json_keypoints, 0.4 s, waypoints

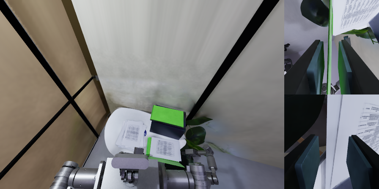R 272 -532 49, 14 63 -76, 4 77 64, 26. L 199 -114 156, 5 -84 -55, 93 -16 33, 13. Camera -55 -36 1362, 67 -1 -74, 2 -100 3
{"right": {"points": [255.5, -608.0, 140.5, 271.2, -550.1, 34.0, 273.0, -514.6, 63.6]}, "left": {"points": [193.6, -13.8, 221.9, 214.8, -116.8, 161.9, 184.1, -111.4, 150.9]}}

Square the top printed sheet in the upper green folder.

{"right": {"points": [279.6, -609.7, 129.8, 286.6, -550.5, 23.1, 290.9, -515.3, 53.0]}, "left": {"points": [193.7, -13.8, 222.0, 214.4, -116.8, 161.8, 184.4, -111.4, 151.0]}}
